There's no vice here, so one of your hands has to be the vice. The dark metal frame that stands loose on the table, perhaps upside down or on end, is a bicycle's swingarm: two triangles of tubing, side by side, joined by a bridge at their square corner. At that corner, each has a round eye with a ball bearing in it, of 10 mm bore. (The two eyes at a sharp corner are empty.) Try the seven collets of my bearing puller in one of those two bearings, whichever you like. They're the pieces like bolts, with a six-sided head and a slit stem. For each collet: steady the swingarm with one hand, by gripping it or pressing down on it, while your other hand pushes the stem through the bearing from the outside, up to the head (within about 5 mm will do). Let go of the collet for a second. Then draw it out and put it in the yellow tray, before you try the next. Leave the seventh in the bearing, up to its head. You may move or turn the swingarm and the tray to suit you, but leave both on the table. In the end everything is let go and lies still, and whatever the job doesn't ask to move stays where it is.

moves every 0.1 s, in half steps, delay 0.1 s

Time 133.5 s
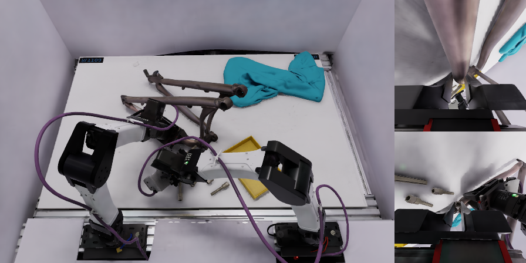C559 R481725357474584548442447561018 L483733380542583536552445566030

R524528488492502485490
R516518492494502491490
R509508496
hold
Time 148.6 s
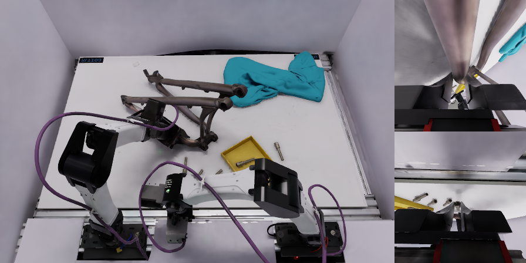C559 R483728327500598517400500502017 L483733380543583536552445566029

R538448583510532516490
R545458588510532516490
R535480590509534520490
R525496580508534523490
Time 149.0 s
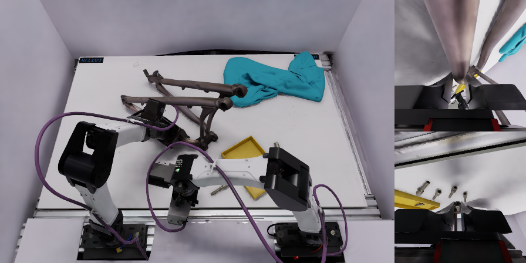C559 R490724338499598519402496517017 L483733380543583536552445566029

R510504563506528523490
R498508550505520521490
R490506540505514519490
R488506532503510518490
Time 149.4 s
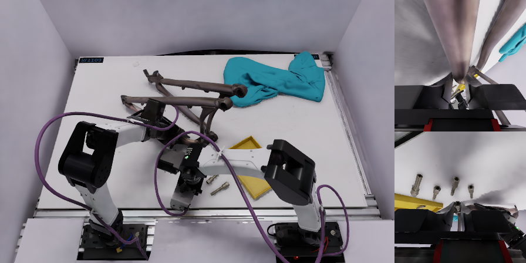C559 R494727347496598520405490529017 L483733380543583536552445566029

R489508528502508514490
R493510522501506512490
R495510522502504508490
R499512521501504506490
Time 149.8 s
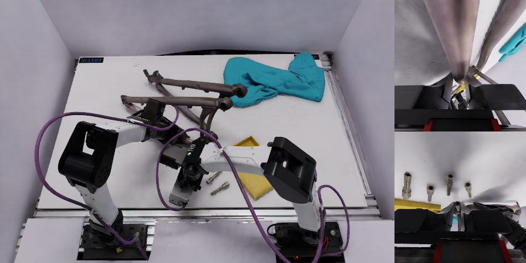C559 R493728350492597521406485532017 L483733380543583536552445566029

R500512523
R500510525
R499508519
R497506513
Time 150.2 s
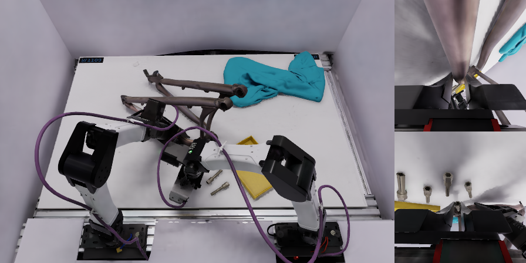C559 R493730353492597521407485534017 L483733380543583536552445566029

R496502509
R498500507
R498500507
R498500507
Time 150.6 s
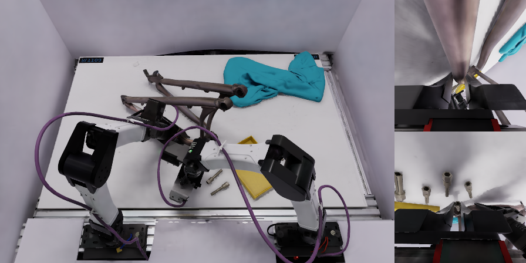C559 R493730353491597521407485534017 L483733380543583536552445566029

R498500507
R500500506
R499498504
hold
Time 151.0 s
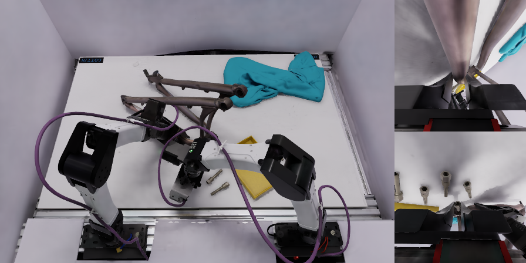C559 R493731354490597521407483534017 L483733380543583536552445566029

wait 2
R502498501
R505500505
R508500508
R508500508
R506498509500502500490
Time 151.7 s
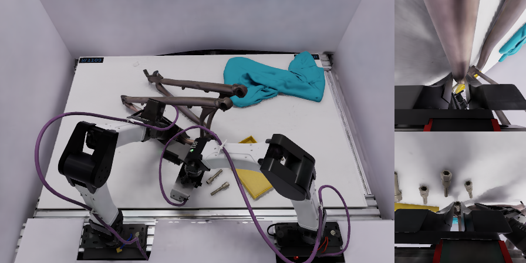C559 R494731355491597521407484534017 L483733380543583536552445566029

R506496507
R509496510
R509496512
R511496512500500498490
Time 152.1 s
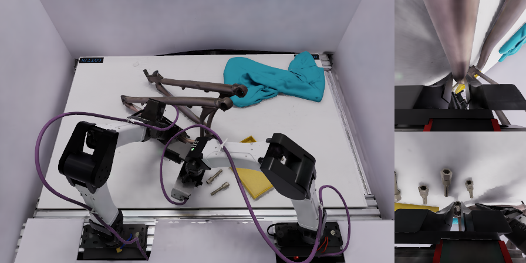C559 R494732355490597521407484534017 L484733380543583536552445566029

R511496512
R511496510 L496498501
R511496510 L496498501
R511496510 L496498501
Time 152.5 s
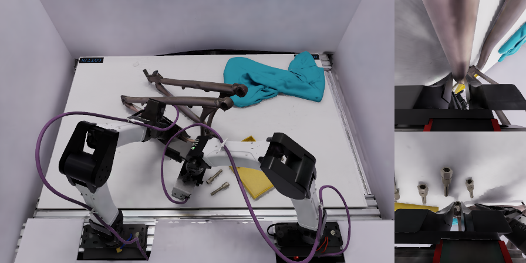C559 R494732356490597520407484533017 L484733381543583536551445566029

R511496510 L496498501
R512496507501504498490 L496498501
R512496507501506498490 L496498501
R512496505502510500490 L496498501
R511496503500514500490 L496498501
R511496501500516500490 L496498501
R513496501499520502490 L496498501
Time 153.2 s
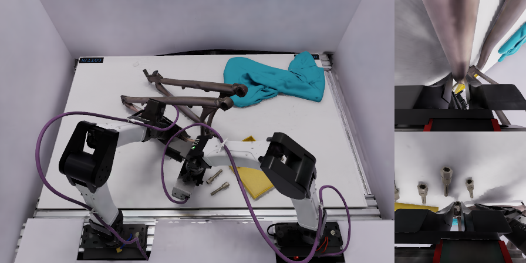C559 R494732356490597520407484533017 L484733381543583536551445566029

R511496501498518500490 L496498501
R513496501500516500490
R515496500500514498490
R515496500500512498490
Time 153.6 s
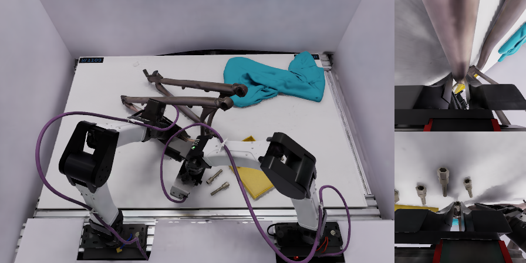C559 R494732356489597520409482536017 L484733381543583536551445566029

R515496500499512496490
R515496500499510496490
R516496498499508496490
R514498498499506496490
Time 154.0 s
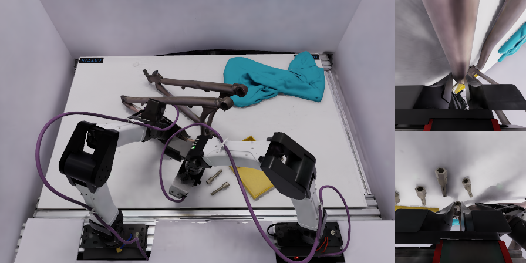C559 R493732356488597520410481539017 L484733381543583536551445566029

R515498500500504494490
R515498500500502494490
R513498501
R511498501
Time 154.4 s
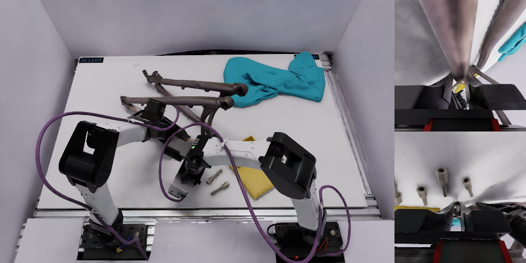C559 R494732356489597520411481541017 L484733380544583535551445566029

R509498502
R509500502
R509500502
R507500502
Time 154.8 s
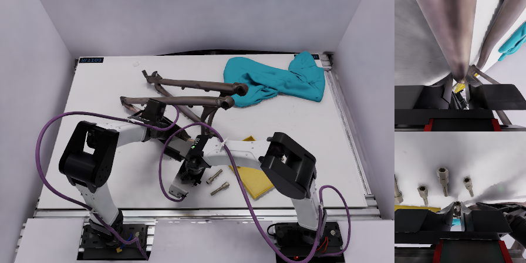C559 R494731356489597520411482541017 L484733380544583535551445566029

R507500502
R507500502
R506500500
R505500503
R504500501
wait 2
R506498500501492496490
R510496498499484490490
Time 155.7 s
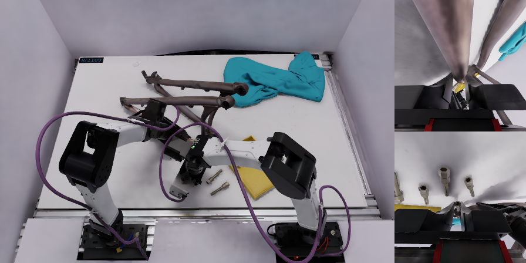C559 R495731356490598520410483540017 L485733380544583535551445566029

R512494497499480488490
R514494498500478485490
R511492501501484489490
R508494506500490494490
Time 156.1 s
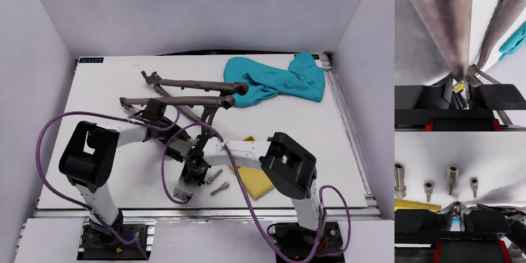C559 R497732355494598518406488533017 L485733380544583535552445566029

R502492508
R500492508
R500492508
R498492509
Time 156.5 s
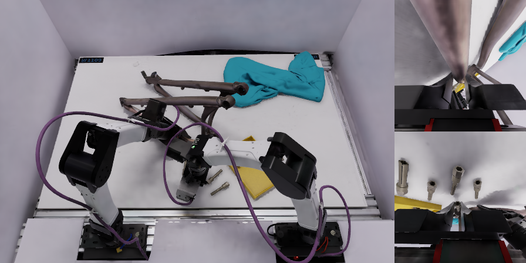C559 R497732355496598517405491529017 L485733380544583535552445566029

R498492509
R498492509
R498494509
R496494507
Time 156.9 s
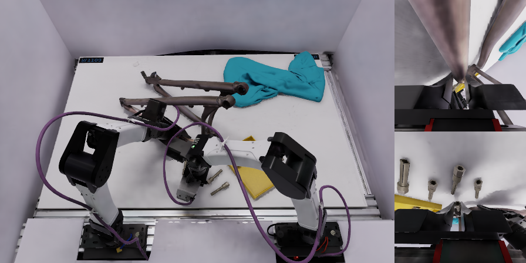C559 R498731355497598517405492529017 L485733380544583535552445565028

R496496507
R495496505
R495498505
R493498506
R495498505
R495498505
R495498505
R495498503
R495498503
R495498505
R499498504
R503498503500502500490
R502498501499508502490
R502498501499512504490
R500498500498518507490
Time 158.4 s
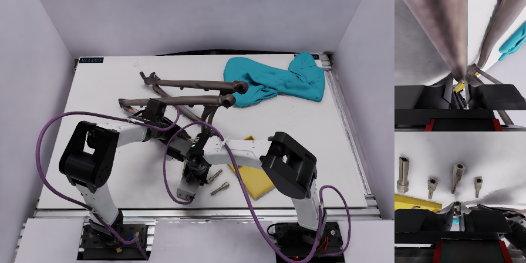C559 R498731355496598517405491530017 L485733380544583535551445566028

R496500501500524508490
R493498504500532515490
R489500507503538518490
R485502508503540520490
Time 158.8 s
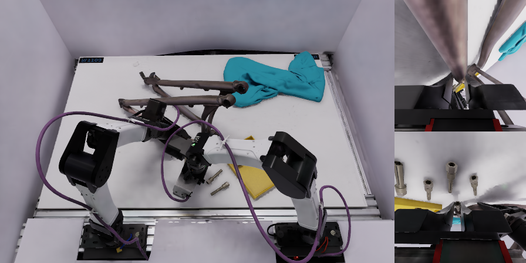C559 R496730356493598518409487538017 L485733380544583535551445566028

R485502508504540522490
R491504504502532516490
R491504506504528516490
R494506508505526513490
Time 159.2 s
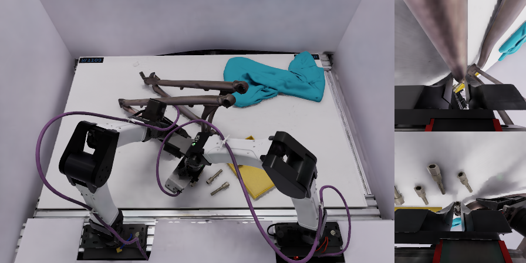C559 R494730358487597522418477552017 L485733380544583535551445566028

R494506508507522511490
R498506509506516507490
R502508508505510505490
R498510499
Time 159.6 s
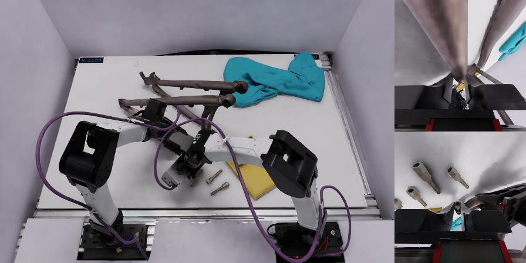C559 R494729361485595526427471562017 L485733380544583535551445566028

R494512491
R492512485498494500490
R490512484498492500490
R490512484498492500490
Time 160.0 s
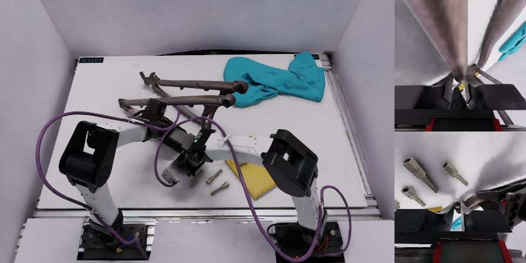C559 R495729362485595528429470564017 L485733380544583535551445566028

R489512482498492500490
R489512482498492500490
R490510484498492500490
R489510482496492501490
R489508482496492501490
R489508482494492501490
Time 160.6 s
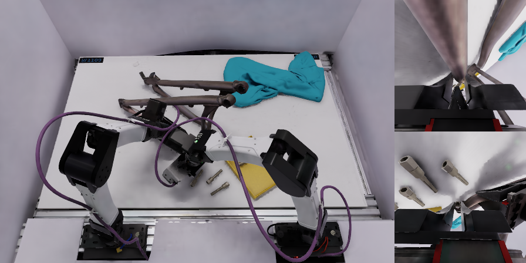C559 R495729363486595529429470563017 L485733380544583535551445566028

R489506482494494501490
R490506484494494501490
R490506486494496501490
R490506486494496501490
R492506485494496501490
R493504487494496501490
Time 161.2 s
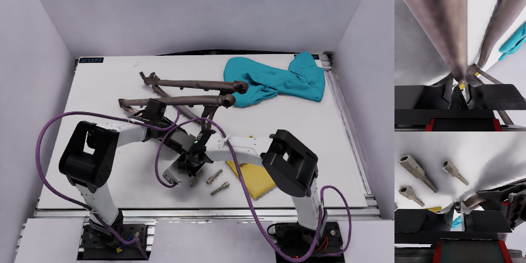C559 R495729363486594530428470562017 L485733380544583535551445566028

R493504489
R493504489
R493504489
R494504491
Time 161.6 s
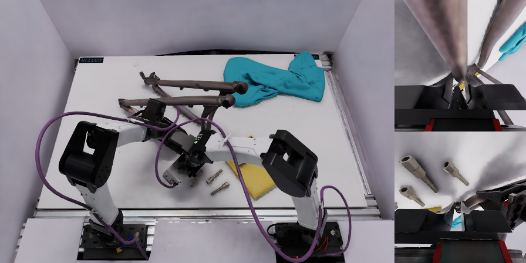C559 R495729363486595529427470562017 L484733380544583535552445566028

R494504491
R494504491
R496504493
R496504493
R496504493
R496504493
R496504493
R496502493
R496502493
R497502495
R497502495
R497502495
R497502495
R497502497
R497502497
hold
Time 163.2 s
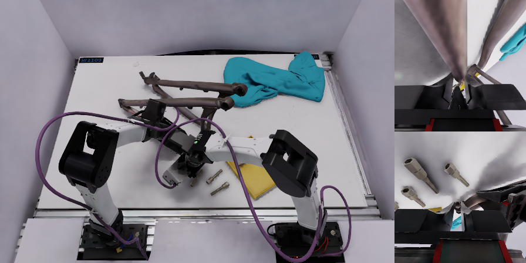C559 R495730362485595528427470562017 L484733379544583534552445566028

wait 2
R506504509
R513504519
R514506521
R519506526
R522506531
R525508535
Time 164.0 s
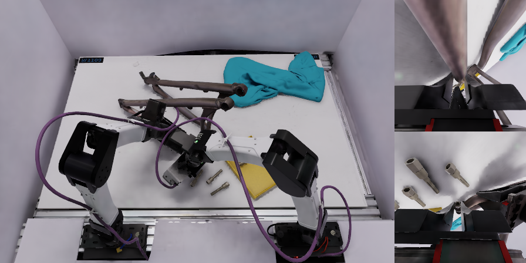C559 R495729362484595526427471562017 L484733379544583534552446566028

R525508535
R526510537503502497490
R529512542505504495490
R532512543507504494490
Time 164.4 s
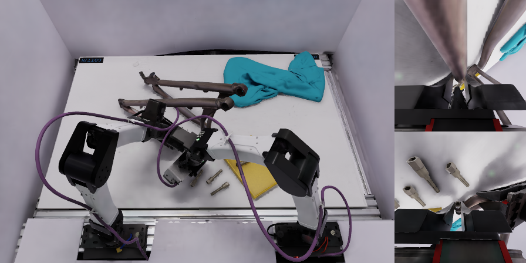C559 R495729362483596524426471561017 L484733379544583534552446566028

R532512543507504494490
R532512543509506494490
R529510542509506494490
R528510538511506493490
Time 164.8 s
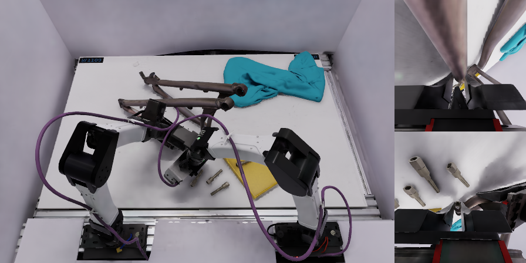C559 R495729362482596522426472561017 L484733379544583534552446566028

R529510540511506493490
R529508540513508493490
R529510540513508493490
R529510540513508493490
R529510540513508493490
R529510540513508493490
R528508538513506493490
R526508537511506493490
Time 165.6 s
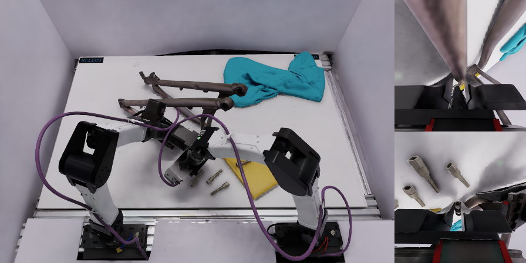C559 R495730362481596522426472561017 L484733379544583534552446566028

R522504529510506491490
R518500520510504491490
R511498512509502494490
R508496508507502494490
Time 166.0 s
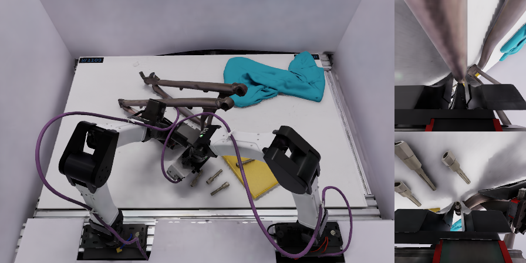C559 R497731366482596524427471562017 L484733379543583534552446566028

R506496507505502497490
R505496505505502497490
R505494503
R504494501
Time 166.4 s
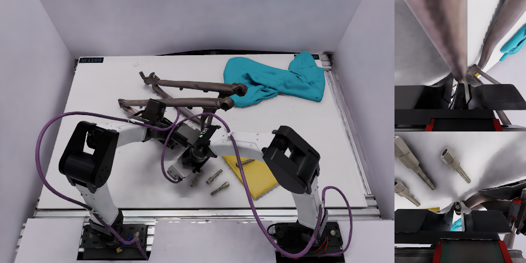C559 R498731366483595525427471562017 L484733379543583534552446566028

R502494501
R502494501
R502494500
R502496500
R502496500
R502496501
R502496501
R502496501
R502496501
R502496500
R502496500
R502496500501502498514
R502496500501502498507
R502496500500502498506
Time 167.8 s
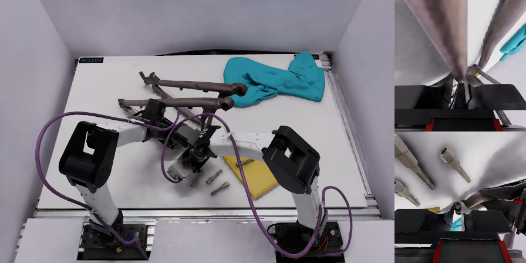C559 R499731367486595526427472562022 L484733379543583534552446566028

R485496498498498507500
R484498496496498507500
R484498496496498507500
R484498496496498507500
R484498494498496507500
R482498492500496506500
R484498494499496504505
R484498494499496504505
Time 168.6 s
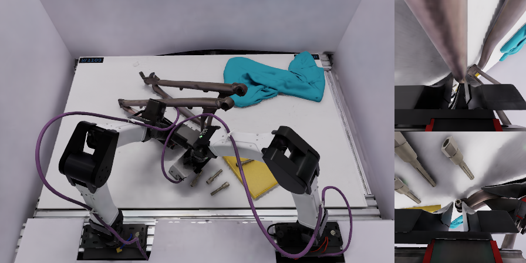C559 R500731367488595528427472563025 L484733379543583534552446566028

R484498494500496506500
R481498497500496506500
R481498497500496506500
R481498497500496506500
R483498496500496506500
R483498496500496506500
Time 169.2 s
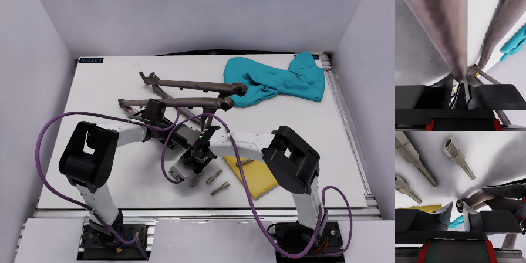C559 R500731366489595527427473563029 L484733379543583534552446566028

R487498499
R491496506
R494496508
R496496509
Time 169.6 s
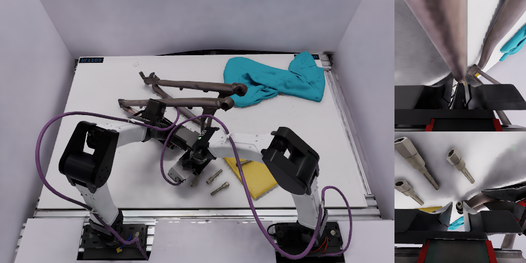C559 R499732365487596526426473562029 L484733379543583534552446566028

R496496509
R498496507
R500498506
R501498504
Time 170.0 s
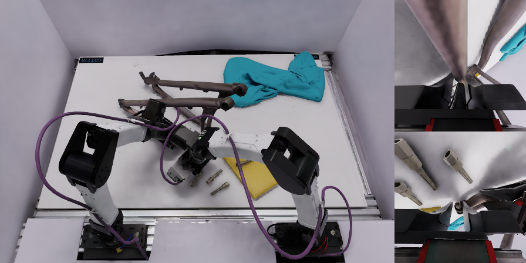C559 R498731365486595527427472562029 L484733379543583534552446566028

R503498503
hold
hold
R502498500502500500471
R502498500502500500471
